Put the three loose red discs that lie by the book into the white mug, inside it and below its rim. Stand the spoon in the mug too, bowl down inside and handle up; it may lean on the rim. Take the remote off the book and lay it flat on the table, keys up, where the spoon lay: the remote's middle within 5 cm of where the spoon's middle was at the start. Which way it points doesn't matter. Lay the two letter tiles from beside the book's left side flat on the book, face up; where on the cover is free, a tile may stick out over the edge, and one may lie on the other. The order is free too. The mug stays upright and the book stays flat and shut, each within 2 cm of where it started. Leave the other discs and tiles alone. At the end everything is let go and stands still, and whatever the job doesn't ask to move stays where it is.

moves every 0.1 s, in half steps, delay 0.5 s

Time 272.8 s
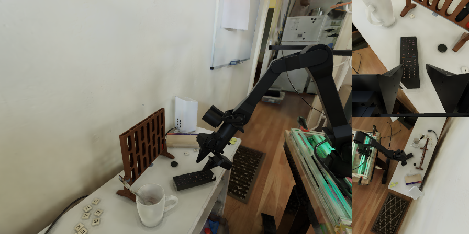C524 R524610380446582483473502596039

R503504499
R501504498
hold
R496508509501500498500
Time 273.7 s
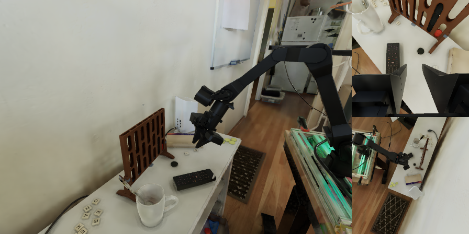C524 R521598394450586487475501597032

R501552553502500490500
R500524522
R498506504
hold
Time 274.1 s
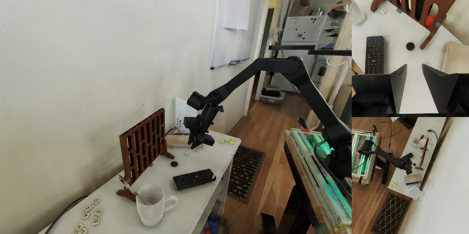C524 R517609408458590489476501597032

hold
hold
R494510504
R488518508
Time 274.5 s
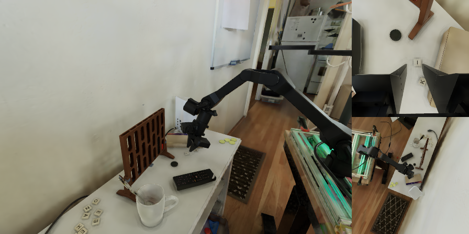C524 R517618417463592489475501597032

R490516509
R492516508
R491520507
R492526503
R497528503
R499516502500500500478
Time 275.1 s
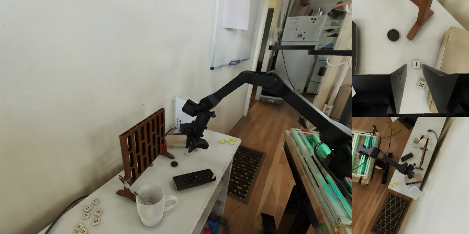C524 R516620418463592490475501597032

R500504500500500500478
R503502503500502500489
R505502504
R506480507500504500500
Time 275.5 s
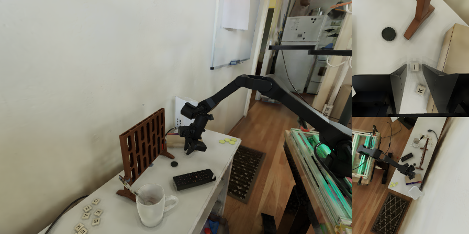C524 R515625419463592489475501597032

R510460513500506500500
R519446536500512500505
R530440556500518500500
R522462540500514500500
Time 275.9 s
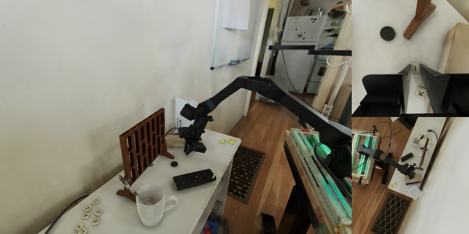C524 R514625419463592489475501597015

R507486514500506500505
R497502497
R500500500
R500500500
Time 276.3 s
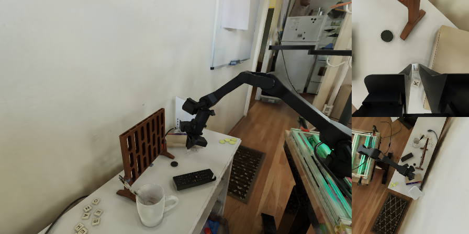C524 R517618424463592491481501598008

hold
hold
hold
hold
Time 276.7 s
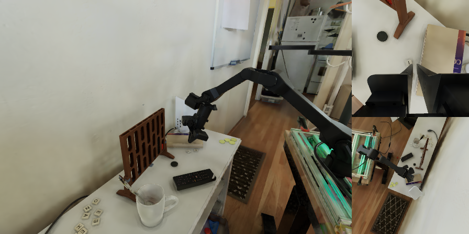C524 R519614427462592493485501599008

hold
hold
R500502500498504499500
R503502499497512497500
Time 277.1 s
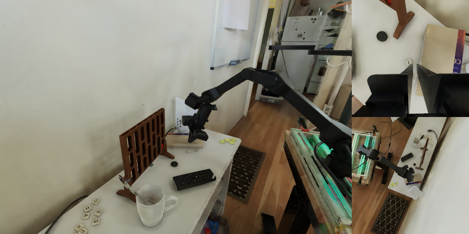C524 R519614427462592493485501599008

R503504497496518494500
R505504498496522494500
R505506498494526493500
R508506497495532491500
R508506497495536491500
R509508495493540491500
R508506497493544491500
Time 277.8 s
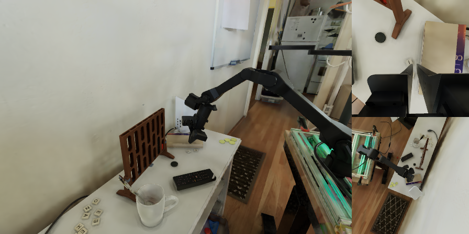C524 R519615427464593495494504600008

R510506496496546490500
R510506496498548490500
R512508497497550492500
R510504496499552493500
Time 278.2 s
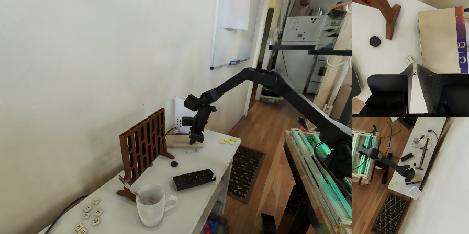C524 R521617427469595499517507598008

R512504498501554494500
R512504498501554494500
R512504497502552496500
R512502498503552497500
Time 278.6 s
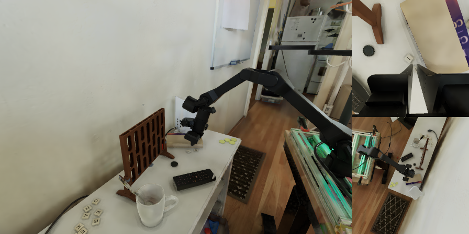C524 R523618426476597505548507588008

R510502496503550497500
R510500498505550498500
R512500498506548501500
R510500498506544501500
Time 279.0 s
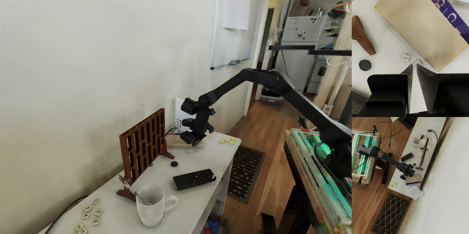C524 R526619425484598512576505565008

R508500497506542501500
R507498499506538502500
R509500499506534502500
R507500499506530502500
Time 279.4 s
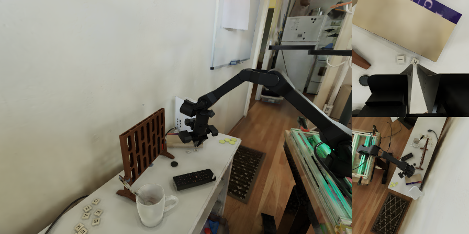C524 R528619425492598519594501535008

R506498501506526502500
R504498500506520502500
R503498499504514502500
R503498499502508501500
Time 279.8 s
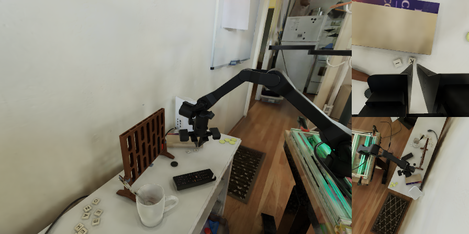C524 R530619424497597525600501507008

hold
hold
hold
hold
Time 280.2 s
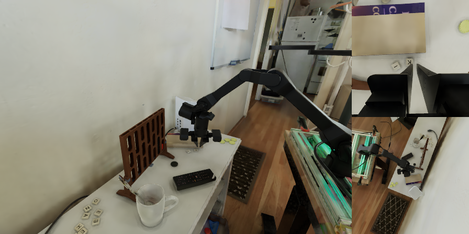C524 R532619424500596529600502491008

hold
R500500500500500500526
R500502500500500500526
R491510505500498500512
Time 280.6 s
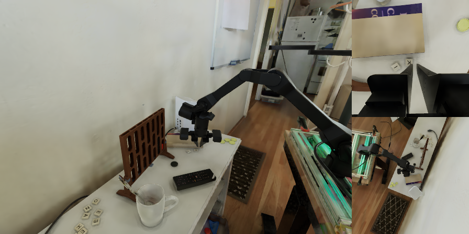C524 R532619424501596529599503489008

R485518509500496500500
R490514509
R493516506501496498500
R489520506500494500500
R491526505
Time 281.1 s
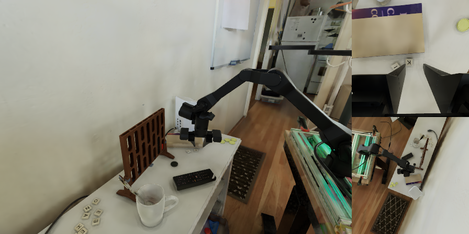C524 R532619424501596530599503489035

R496524505
R499514502500500500478
R501504503502500501478
R500502500500500500489
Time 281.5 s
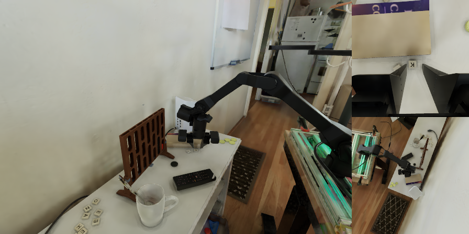C524 R529622426500595530600502492032

hold
hold
hold
R500502500500500500505
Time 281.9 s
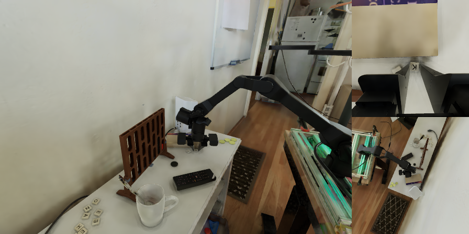C524 R529626426500595530600502493018

hold
R503484497
R504466495
R516446487
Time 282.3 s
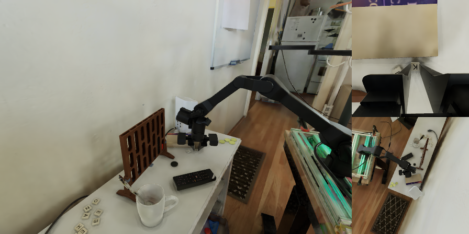C524 R529626426500595530600502493015

R528436479500498500500
R520460484
R506486496
hold
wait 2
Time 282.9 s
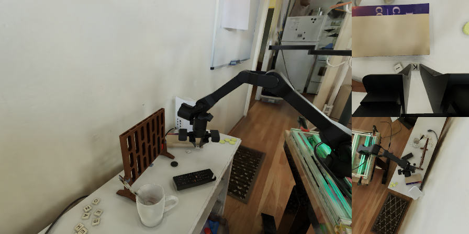C524 R531618425500595530600502493015

R496498509500498500500
R490500533500494500500
R485500561500488500500
R487500577501486498500
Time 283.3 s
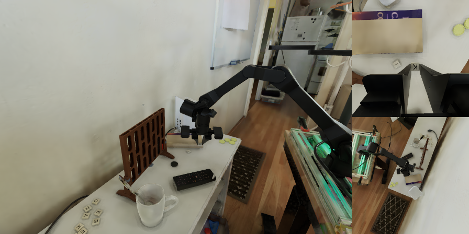C524 R532615424499595530600503494015

R491502572501488498500
R497502549500492500500
R500500522
hold
hold
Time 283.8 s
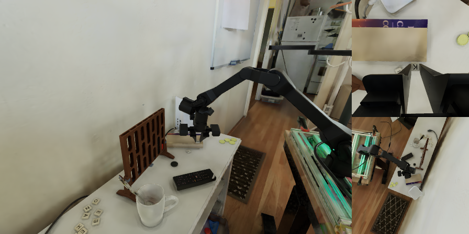C524 R530615432498595530600502499015

hold
hold
R499506502
R498512499
